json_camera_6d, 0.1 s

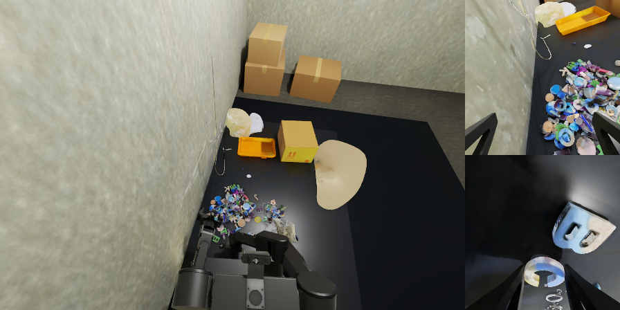R 36 611 1359, 16 59 79, -12 -79 61, 43. L -130 346 1242, 5 -47 88, 94 32 12, 99. Camera 1472, 0 -62 -79
{"right": {"position": [0.036, 0.611, 1.359], "rotation": [-0.980, 0.191, 0.060, -0.116, -0.787, 0.606], "gripper": 0.043}, "left": {"position": [-0.130, 0.346, 1.242], "rotation": [0.336, -0.821, -0.462, 0.940, 0.319, 0.116], "gripper": 0.099}}

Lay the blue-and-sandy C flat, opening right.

{"right": {"position": [0.036, 0.623, 1.359], "rotation": [-0.977, 0.204, 0.059, -0.126, -0.779, 0.615], "gripper": 0.036}, "left": {"position": [-0.130, 0.346, 1.242], "rotation": [0.336, -0.821, -0.462, 0.940, 0.319, 0.116], "gripper": 0.099}}
